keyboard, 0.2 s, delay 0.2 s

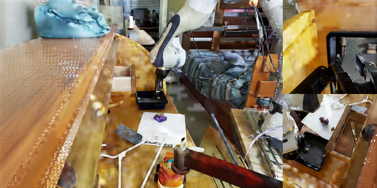R 89 448 1108, -18 96 23, 3 24 -97, 26. Camera 512, 0 39 92, 100 0 0

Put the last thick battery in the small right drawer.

> f1 x1
